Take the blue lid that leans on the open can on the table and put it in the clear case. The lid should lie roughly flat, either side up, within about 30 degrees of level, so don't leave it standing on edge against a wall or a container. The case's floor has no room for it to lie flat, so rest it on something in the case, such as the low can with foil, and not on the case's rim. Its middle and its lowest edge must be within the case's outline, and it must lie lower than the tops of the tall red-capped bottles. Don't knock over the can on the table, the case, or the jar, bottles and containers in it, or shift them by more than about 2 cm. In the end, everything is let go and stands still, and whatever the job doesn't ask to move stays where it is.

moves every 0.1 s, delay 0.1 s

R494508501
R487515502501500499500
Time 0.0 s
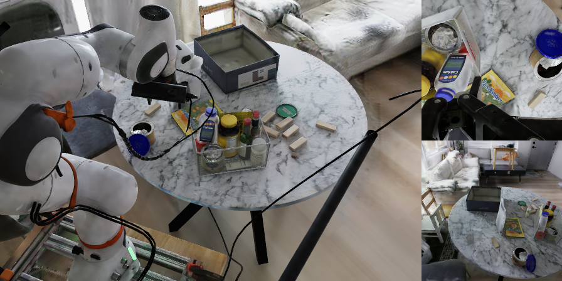C545 R460688478497598520401494515085e412597359

R478526504503500499500
R471533507504501498500
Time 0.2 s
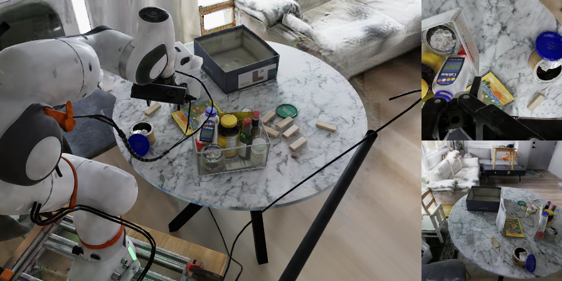C545 R458690478497598519401494514085e412597359

R468537507505501498500
R467538507505502498500
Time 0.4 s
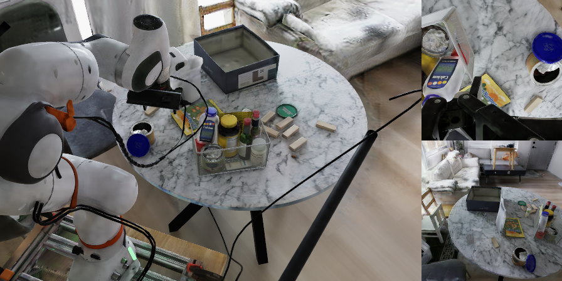C545 R454695479498598521401495513085e412597359

R467538507506502498500
R468538507505502498500
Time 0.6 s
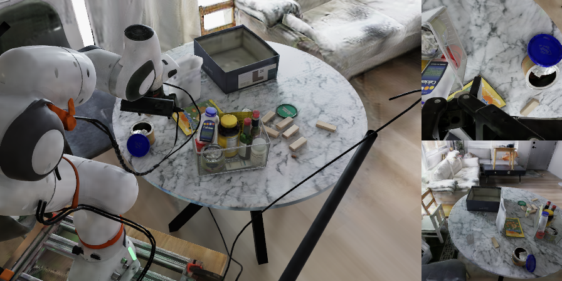C545 R450701480499597523401496513085e412597359

R469538507505502498500
R469539508505502498500
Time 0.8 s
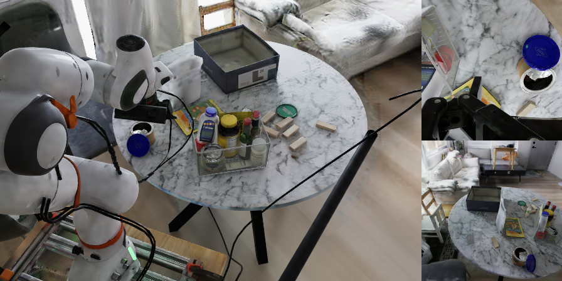C545 R445707480500597525401497513085e413596361

R470540509505502499500
R471541509505502499500
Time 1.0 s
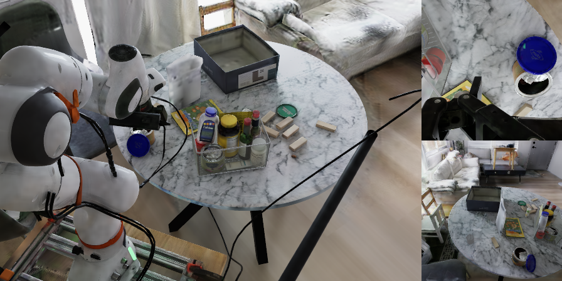C545 R441712481501596527401497513085e414595363

R472543510504502499500
R475543511504501497500
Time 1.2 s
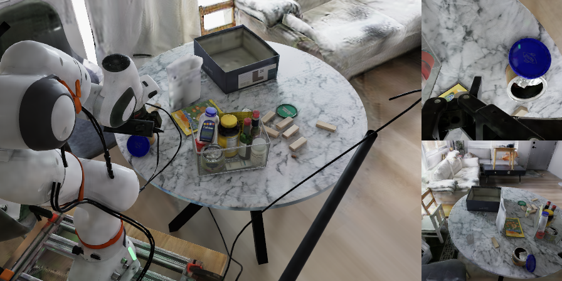C545 R435718482501596529401496514085e414593369

R483544511503500496500
R489543509503500496500
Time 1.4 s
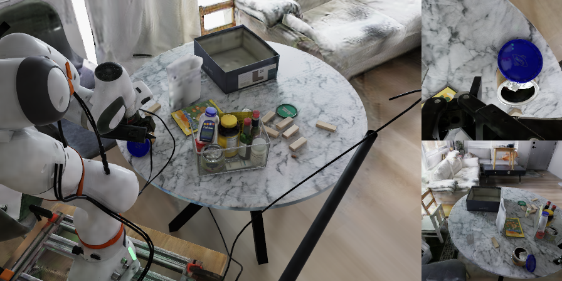C545 R431722484501595531401496515085e411592374

R493539509502500497500
R493533509
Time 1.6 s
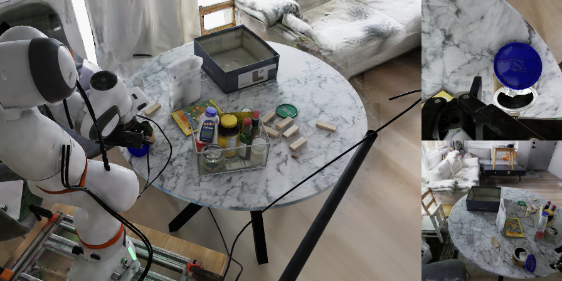C545 R428729484503594534401498515085e412590386

R495527510
R498518511
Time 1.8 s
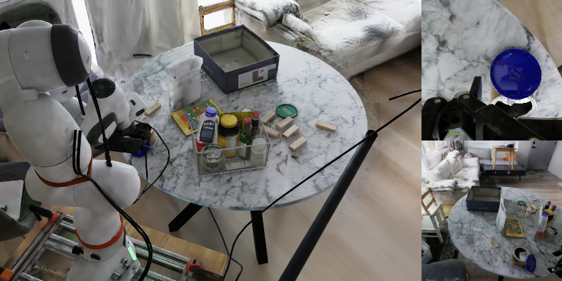C545 R427734484503594534401498515085e416589395

R500513512502500498500
R502510511502500498500
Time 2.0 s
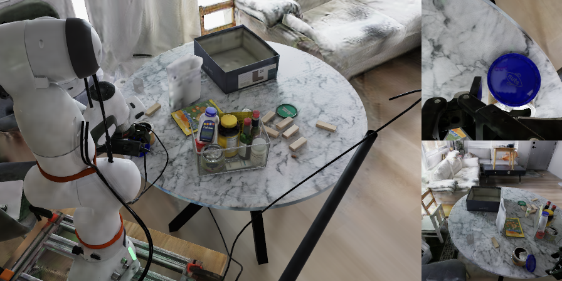C545 R426737485503594533401498515085e419590401

R501509510
R500510508
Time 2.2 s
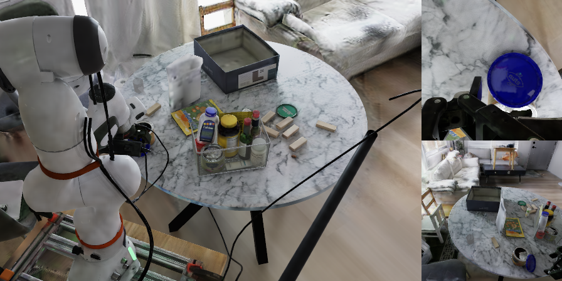C545 R426738486504594534401499514085e420590405

R500509508502501499500
R500510507
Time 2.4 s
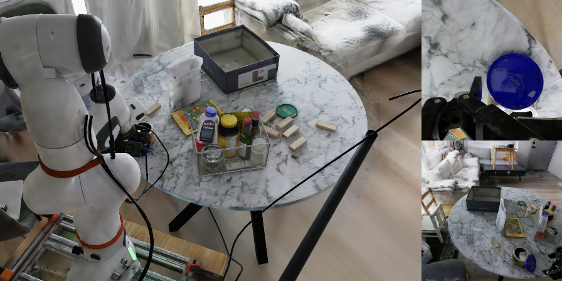C545 R426740487504594534401499514085e421591408

R500508506
R500505504
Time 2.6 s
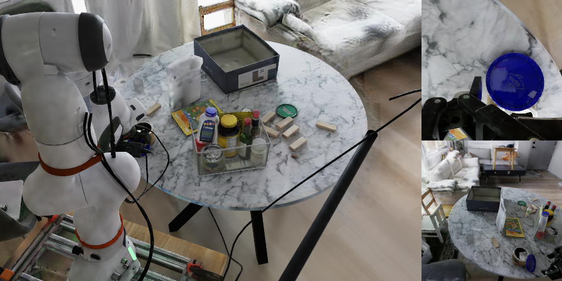C545 R426741488504594534401500514085e421591410

R500502503
R499500504
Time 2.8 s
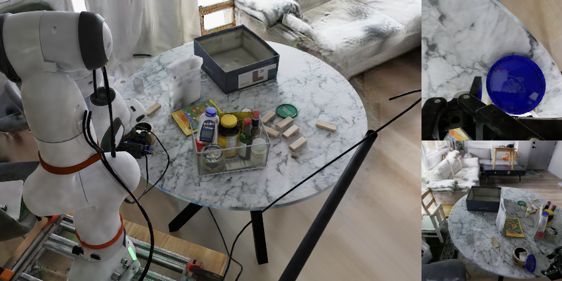C545 R426742488505594534401500514085e421591412

R499499505
R500499505
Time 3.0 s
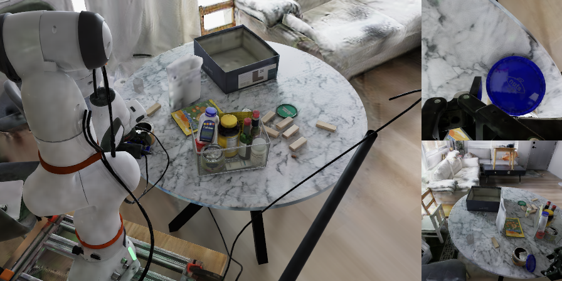C545 R426742488505594534401500514085e421592412

R500499503
R501500502
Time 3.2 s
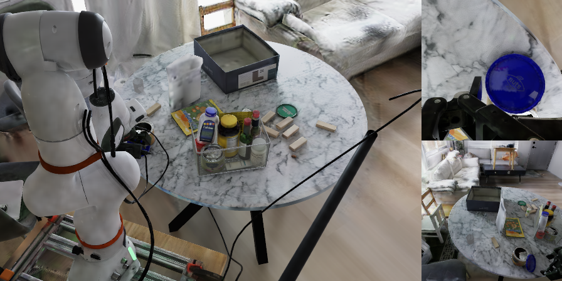C545 R426742488505594535401500514085e421592413

hold
hold
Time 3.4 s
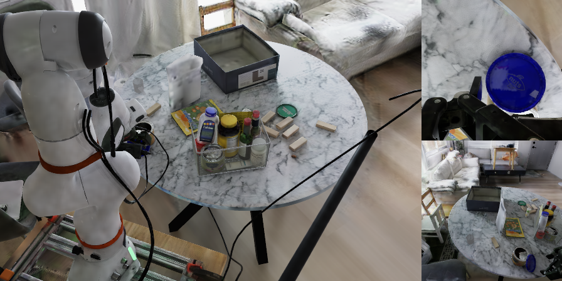C545 R426742488505593535401500515085e421592413

hold
hold
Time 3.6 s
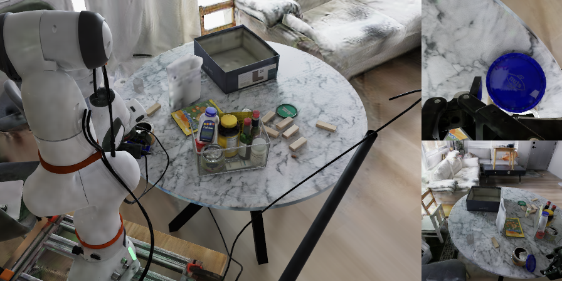C545 R426742489505593535401500515085e420592413

hold
R499514500
R499530500
R500538498
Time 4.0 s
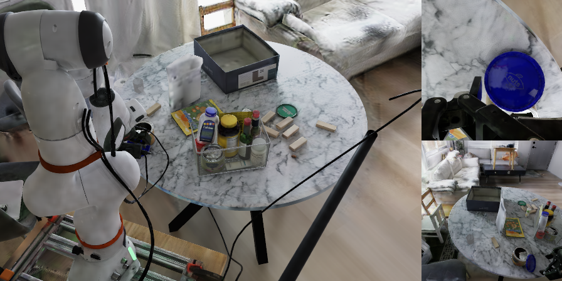C545 R425743489504593536401499514085e420592415

R504547500
R506548506
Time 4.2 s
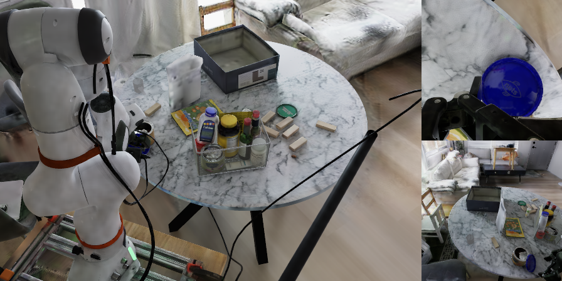C545 R425747489504593537401499514085e419595422

R506541511
R505535513
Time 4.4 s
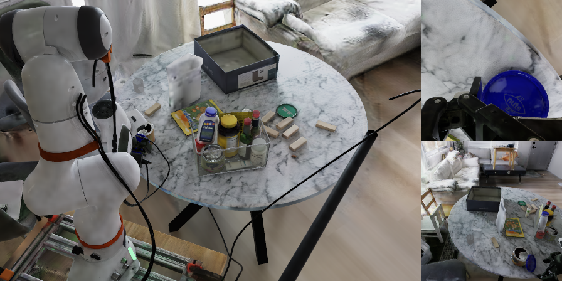C545 R425753489505593536401499514085e416599431

R503529513
R502519510
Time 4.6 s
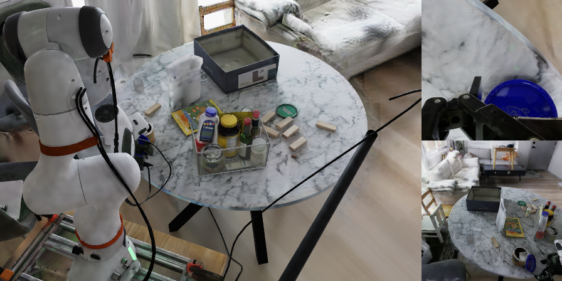C545 R426758490505593536401500514085e415603438

R501513508
R501509507
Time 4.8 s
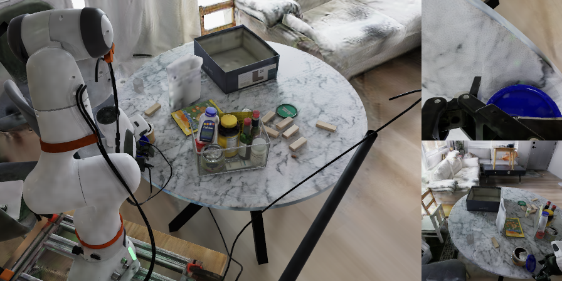C545 R426761492506593535401501514085e414606442

R500505506
R500503505
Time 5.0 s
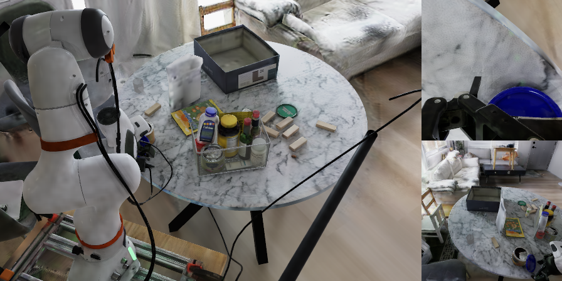C545 R427763493506593535401501514085e413608444

R500501504
R500501504
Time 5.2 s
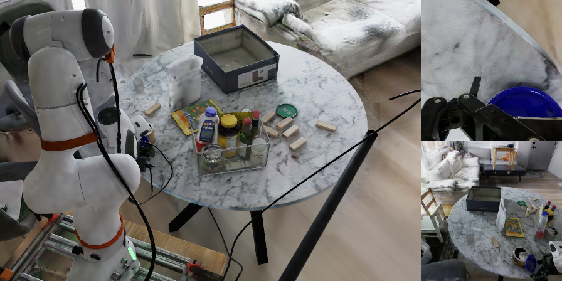C545 R427763493506593535401501514085e413608445

R500500504
R500500505
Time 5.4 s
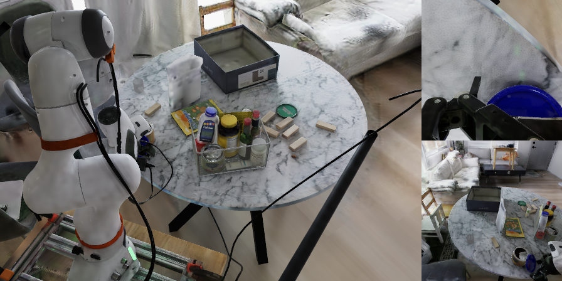C545 R427763494506593536401501514085e413608445

R501500505
R501501505
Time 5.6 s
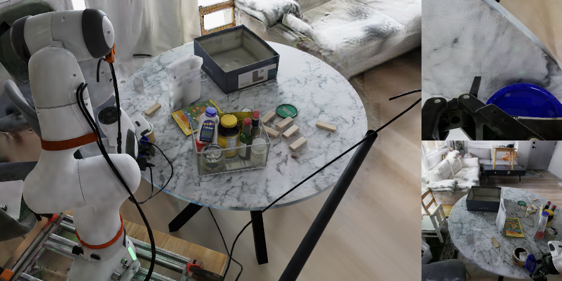C545 R427763495506593536401501514085e413609445

R501501504
R501501504
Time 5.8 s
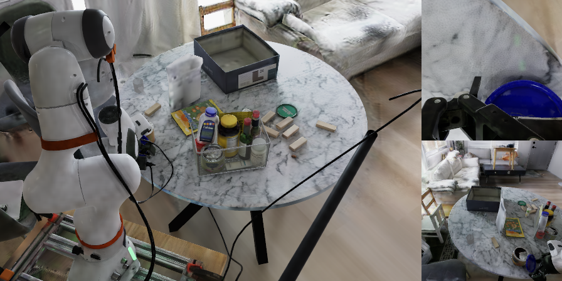C545 R427763496506593536401501514085e414609445

R500500503
hold
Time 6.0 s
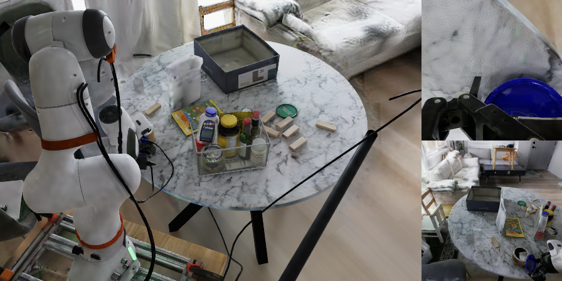C545 R427763496506593537401501514085e414609445

R500498501
R500497501
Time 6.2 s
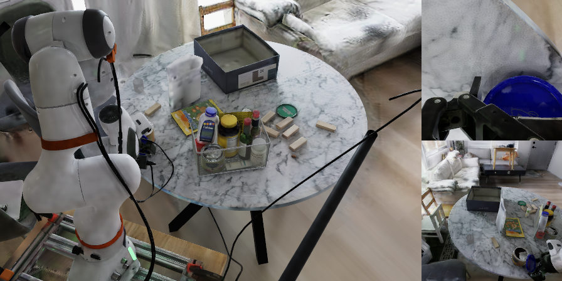C545 R427763497506593537401501514085e414609445

R500495501
R500494501
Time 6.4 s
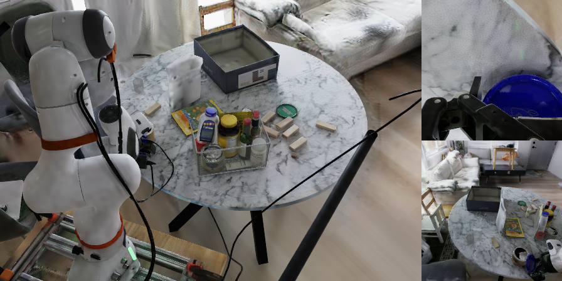C545 R427763497506593537401500514085e414609445

R500494500
R500494499
